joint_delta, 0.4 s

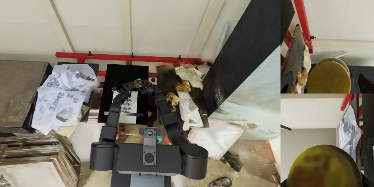R joints -37 -3 20 -55 -99 -1 45, 594 80 173, 44 90 0, 0 0 -100, 66. L joints 19 -8 -7 83 100 11 -25, 572 135 163, 86 -51 -1, 1 0 100, 84. Camera -123 47 1238, 51 1 -86, 5 -100 2

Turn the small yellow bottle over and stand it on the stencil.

R500500500500500500500482 L509500492493495496498501
